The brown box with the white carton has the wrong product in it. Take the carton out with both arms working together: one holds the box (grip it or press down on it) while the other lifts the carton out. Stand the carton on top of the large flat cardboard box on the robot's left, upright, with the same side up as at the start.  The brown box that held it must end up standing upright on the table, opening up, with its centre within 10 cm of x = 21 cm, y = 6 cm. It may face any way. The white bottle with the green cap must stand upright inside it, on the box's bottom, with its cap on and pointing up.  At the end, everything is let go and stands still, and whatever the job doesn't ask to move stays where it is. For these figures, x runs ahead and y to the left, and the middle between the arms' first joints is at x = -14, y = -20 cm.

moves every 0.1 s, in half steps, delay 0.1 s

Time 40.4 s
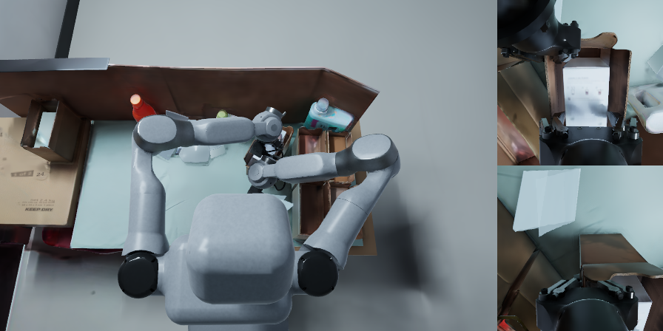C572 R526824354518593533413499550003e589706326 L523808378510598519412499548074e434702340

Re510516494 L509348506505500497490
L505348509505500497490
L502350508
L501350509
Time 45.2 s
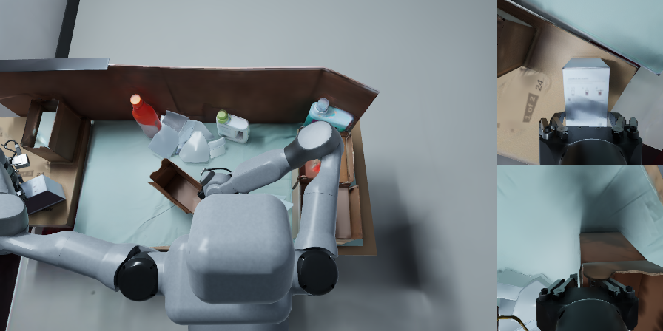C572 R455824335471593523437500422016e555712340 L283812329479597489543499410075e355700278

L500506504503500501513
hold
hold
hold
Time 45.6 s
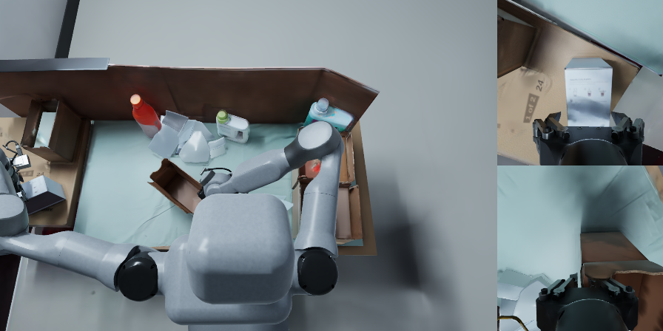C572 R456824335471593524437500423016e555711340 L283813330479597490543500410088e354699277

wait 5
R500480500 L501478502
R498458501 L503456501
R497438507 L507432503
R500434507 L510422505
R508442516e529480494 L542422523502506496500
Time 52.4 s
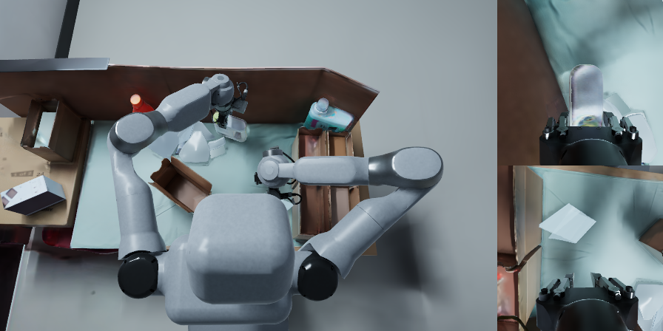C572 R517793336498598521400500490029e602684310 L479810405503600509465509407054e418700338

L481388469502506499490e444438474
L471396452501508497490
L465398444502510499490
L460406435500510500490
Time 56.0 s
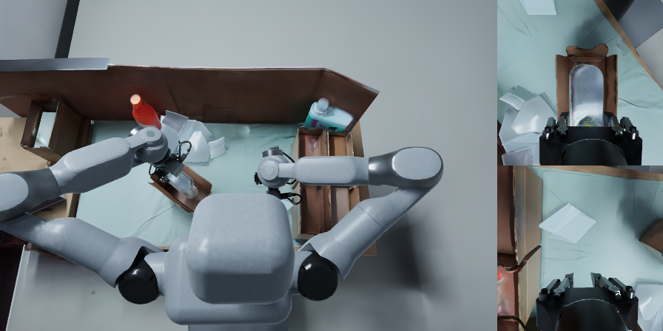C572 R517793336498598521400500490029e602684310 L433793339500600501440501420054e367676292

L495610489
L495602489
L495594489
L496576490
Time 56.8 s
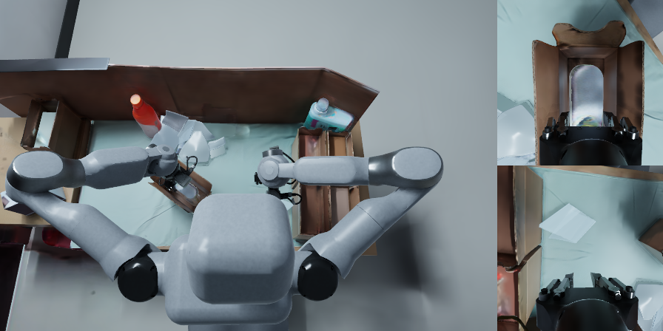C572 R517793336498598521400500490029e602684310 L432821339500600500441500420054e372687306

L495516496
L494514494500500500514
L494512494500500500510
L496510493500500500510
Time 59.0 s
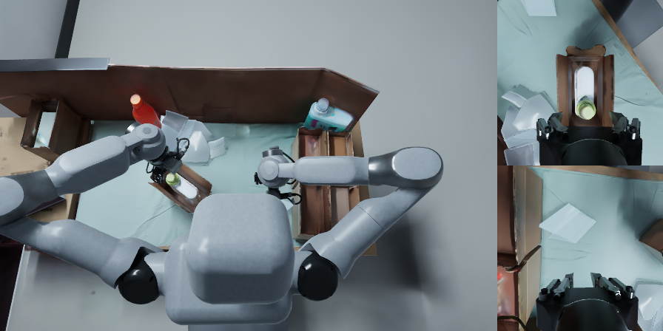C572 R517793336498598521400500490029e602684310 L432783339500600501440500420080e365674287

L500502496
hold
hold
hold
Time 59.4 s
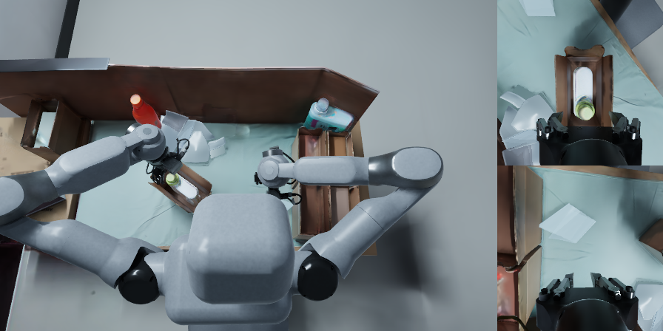C572 R517793336498598521400500490029e602684310 L431784338500600500440500420080e365674287

hold
hold
hold
hold
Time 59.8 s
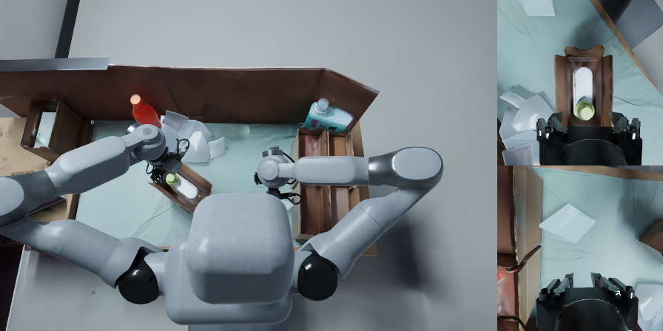C572 R517793336498598521400500490029e602684310 L431784338500600500440500420080e365674287

hold
hold
hold
hold
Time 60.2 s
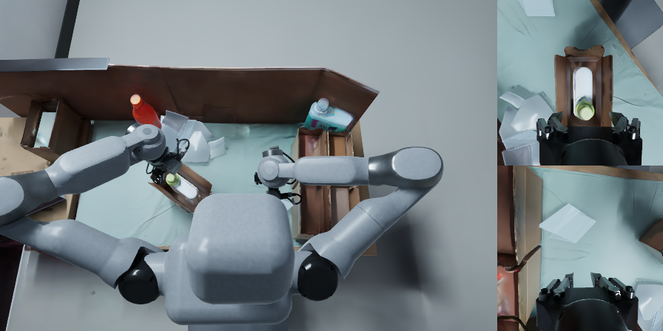C572 R517793336498598521400500490029e602684310 L431784338500600500440500420080e365674287

done
